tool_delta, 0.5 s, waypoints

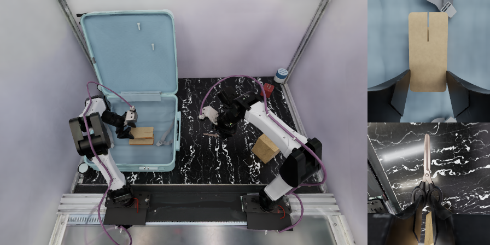R 144 769 438, -36 93 6, 21 2 98, 13. L -289 868 524, 72 70 1, 0 1 -100, 62. Camera 958, -3 83 55, 100 4 0

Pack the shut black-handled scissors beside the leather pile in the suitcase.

R541494501502511494487 L477505517498498501459
